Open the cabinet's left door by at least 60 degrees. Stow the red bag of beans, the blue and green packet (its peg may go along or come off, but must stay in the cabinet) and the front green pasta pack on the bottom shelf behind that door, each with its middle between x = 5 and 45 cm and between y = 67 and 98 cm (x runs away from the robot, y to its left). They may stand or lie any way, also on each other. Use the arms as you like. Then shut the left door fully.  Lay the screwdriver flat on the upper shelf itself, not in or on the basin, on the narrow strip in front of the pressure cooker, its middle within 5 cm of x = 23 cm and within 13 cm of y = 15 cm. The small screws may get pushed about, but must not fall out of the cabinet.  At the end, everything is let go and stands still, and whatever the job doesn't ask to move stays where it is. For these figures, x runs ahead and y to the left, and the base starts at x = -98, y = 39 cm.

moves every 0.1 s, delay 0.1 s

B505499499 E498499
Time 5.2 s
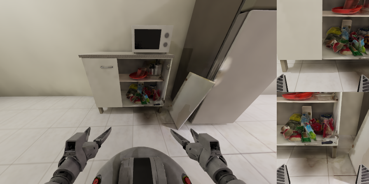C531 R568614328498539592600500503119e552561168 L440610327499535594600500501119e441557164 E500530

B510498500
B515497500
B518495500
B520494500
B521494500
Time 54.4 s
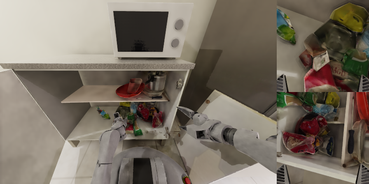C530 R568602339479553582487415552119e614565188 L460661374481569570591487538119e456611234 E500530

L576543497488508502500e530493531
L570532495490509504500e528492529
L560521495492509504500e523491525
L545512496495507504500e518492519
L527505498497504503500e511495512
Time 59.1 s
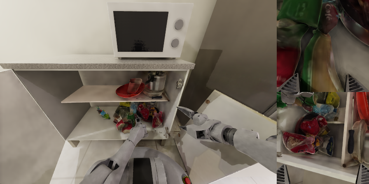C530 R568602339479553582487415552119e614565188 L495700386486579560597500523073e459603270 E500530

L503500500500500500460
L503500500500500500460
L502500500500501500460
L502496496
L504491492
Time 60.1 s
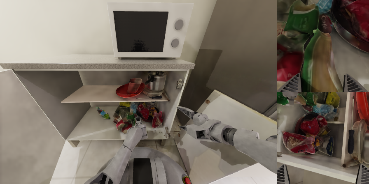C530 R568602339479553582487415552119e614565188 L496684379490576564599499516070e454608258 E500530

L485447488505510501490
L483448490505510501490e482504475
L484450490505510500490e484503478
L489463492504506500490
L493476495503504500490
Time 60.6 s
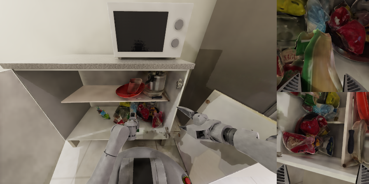C530 R568602339479553582487415552119e614565188 L489659373501571571600500499070e444611247 E500530

L498489498
L497495500
L500498501
L500498501
hold
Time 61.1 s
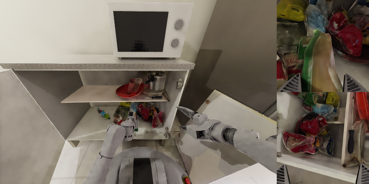C530 R568602339479553582487415552119e614565188 L488655372503570572600500496070e442611245 E500530

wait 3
L491499503500498500490e499500499
L466501509500494500490e496500498
L434502515500489500490e492500495
L407504515500484501490e489499493
L390504509500481501490e488499490
L384504500499481501490e488499489
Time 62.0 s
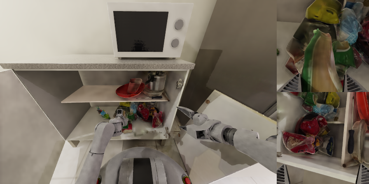C530 R568602339479553582487415552119e614565188 L457655378490569571599499515070e438610243 E500530

L386503491499481501490e489499488
L401501485500483500490e491499488
L422500483500487500490e494499489
L454501487500493501490e497499493
L484501494e499500497
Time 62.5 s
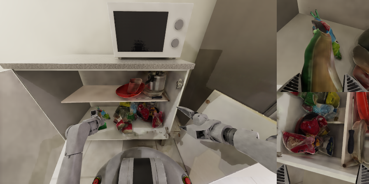C530 R568602339479553582487415552119e614565188 L406656372470569565591499543069e433610237 E500530

L497501498
L498499500
L498499500
L498500499
L498500499
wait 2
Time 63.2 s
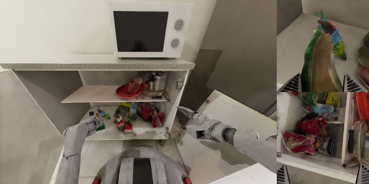C530 R568602339479553582487415552119e614565188 L404656371469569565590500543069e433610237 E500530

hold
L500502502e501500503
L502508507499500499490e499499507
L506519513498500497490e495498512
L507525520499501497490e491497516
L505531523498501497490e489496519
L503537523497500497490e488494523
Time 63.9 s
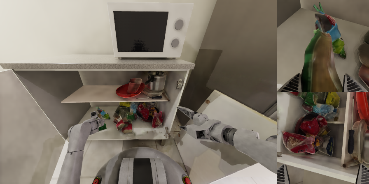C530 R568602339479553582487415552119e614565188 L405665376470572563590498544069e431609241 E500530

L499539522497499497490e487493524
L493540518497497498490e486492524
L487540515497496498490e486491524
L480539509497496499490e487490523
L477535506497496500490e487490522
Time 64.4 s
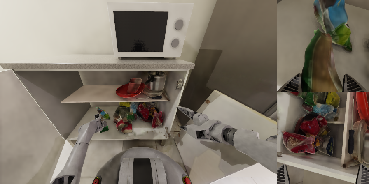C530 R568602339479553582487415552119e614565188 L401686384471576558588497548069e425606252 E500530

L477530502497495500490e489490520
L477523500497495500490e491491517
L481516499498496500490e493492513
L489509500e495495508
L495503500e498497504
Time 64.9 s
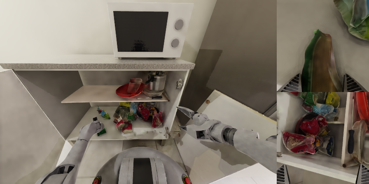C530 R568602339479553582487415552119e614565188 L391698384467579552584499554069e420602259 E500530

hold
hold
hold
hold
hold
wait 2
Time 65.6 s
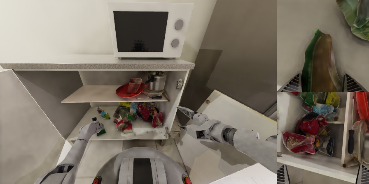C530 R568602339479553582487415552119e614565188 L390699384466578552584499555069e419601260 E500530

L501500500499500500540
L501500500499500500540
L500499499500500501540
L501500497500500500520
L504487495500500500511
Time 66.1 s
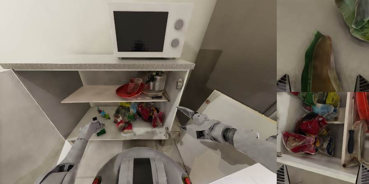C530 R568602339479553582487415552119e614565188 L390698384466579552584500555113e419601259 E500530

L507474492500501501500
L514465489502504502500
L520460487504506502500
L525460486506509503500
L529461486507511504500
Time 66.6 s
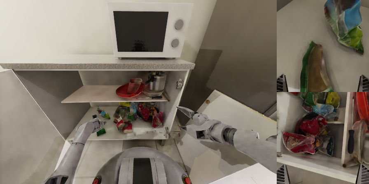C530 R568602339479553582487415552119e614565188 L397682381468575558587499549119e419604249 E500530

L532463485507512505500
L533463486508513504500
L530465486508513504500
L527466487508511504500
L519476490506508503500
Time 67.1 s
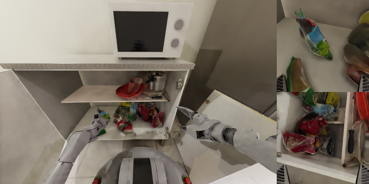C530 R568602339479553582487415552119e614565188 L414662376478563574596499529119e415603232 E500530

L511485494504505502500
L503493497
L500498498
hold
hold
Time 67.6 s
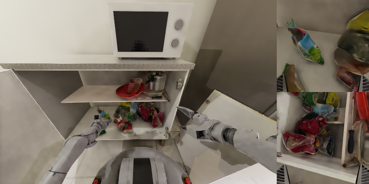C530 R568602339479553582487415552119e614565188 L418657374482559578597500523119e412601226 E500530

L499498500
L499498501
hold
hold
hold
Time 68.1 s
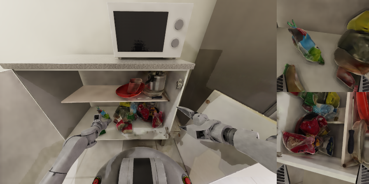C530 R568602339479553582487415552119e614565188 L418656374481559578597500523119e412601227 E500530

L508500504500502499500e500500503
L531500515502506497500e501502511
L559499528504512494500e501503522
L584495538506518492500e502503532
L602491540507522491500e503502541
L616488535508526491500e504499547
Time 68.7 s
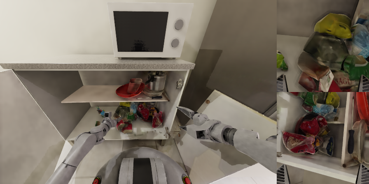C530 R568602339479553582487415552119e614565188 L449657385505555583599490500119e413602236 E500530

L621485525509528493500e504496550
L618486512508530495500e505493551
L608488500508531497500e505490550
L594493488507530498500e505487547
L576500480506527500500e504485542
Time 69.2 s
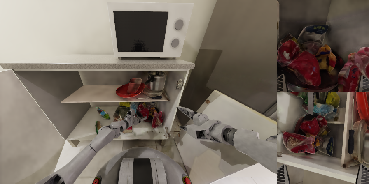C530 R568602339479553582487415552119e614565188 L513654388556542571582482446119e416599259 E500530

L556505477505524502500e504485536
L538507478504520503500e503486529
L523506484503515503500e502489522
L510503493503508502500e501492513
L501500501502502501500e500496506
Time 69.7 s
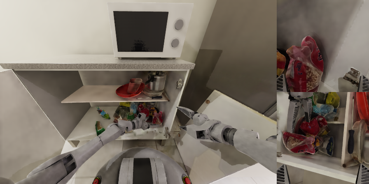C530 R568602339479553582487415552119e614565188 L538658375578541548557487419119e417594274 E500530

L498499503
L498499503
L499499502
L499499502
L499499502
L500499502
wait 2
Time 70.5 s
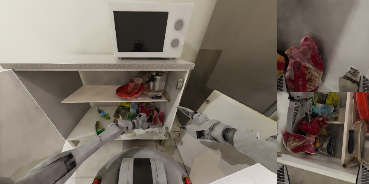C530 R568602339479553582487415552119e614565189 L539658375578541547555489418119e417593275 E500530

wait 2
B505498500
B510498500
B515498500
B518498500
B520498500
B520498500
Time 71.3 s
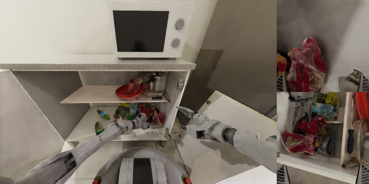C530 R568599343480553582488415552119e612561192 L539654379579541546555489417119e416589281 E500530

B520498500
B521498500
B521498500
B521498500
B521498501
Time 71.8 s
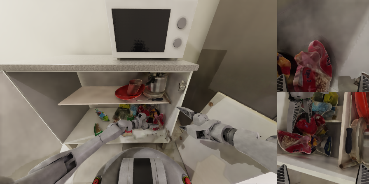C530 R569606338479553582487415552119e615568187 L540661374578541547555489417119e418596275 E500530

B521498500
B521498500
B521499500
B516499500
B511499500
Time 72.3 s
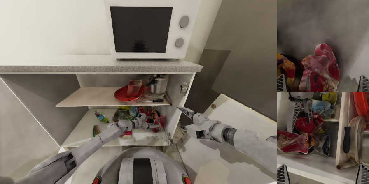C530 R566606342479553582487415552119e610569190 L537662378578541547555489417119e414597278 E500530

B506499500
hold
hold
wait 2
L506503504500501500500
L512506509500502500500
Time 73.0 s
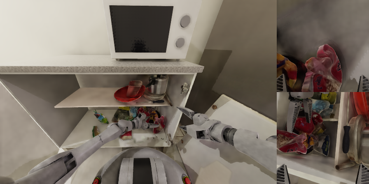C530 R573600341479553582487415552119e618562190 L544656377578541547555489417119e423590279 E500530

L521506515500503499495
L524507518501503499495
L520503515
L517502511501502500500
L516504508
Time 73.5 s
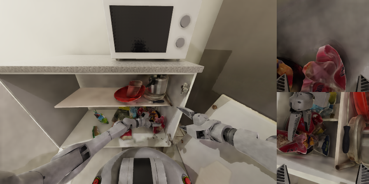C530 R573600341479553582487415552119e618562190 L553661384580541544552487416114e433590287 E500530

L514503508
L512502506
L510501505
L508500503
L507500502
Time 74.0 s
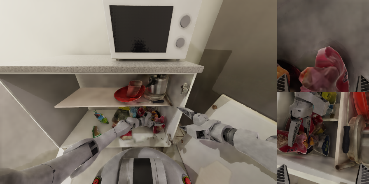C530 R573600341479553582487415552119e618562190 L558663387580541543552487415114e440588291 E500530

L506501502
L504500501
L504500501
L505501502
L505500501
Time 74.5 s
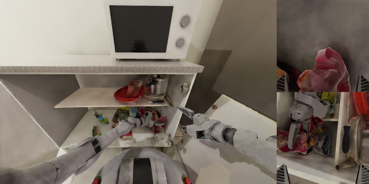C530 R573600341479553582487415552119e618562190 L560664388580541543552487415114e443588292 E500530

L503499500
hold
hold
hold
L501499500501501500460
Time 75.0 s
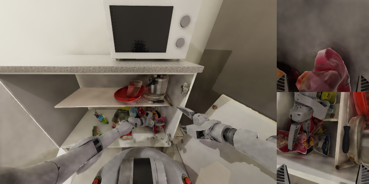C530 R573600341479553582487415552119e618562190 L561664388580541543552488415114e444587293 E500530

L501499500501501500460
L499500501500500501460
L499500501500500501460
L499500501500500500460
L499500501501500500460
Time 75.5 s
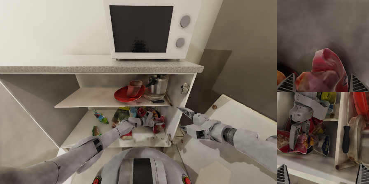C530 R573600341479553582487415552119e618562190 L562664388581541542551488415088e444587293 E500530

L499498500
L499496499500499500490
L499491496500498500490
L499487494501498500460
L493487493500496500460
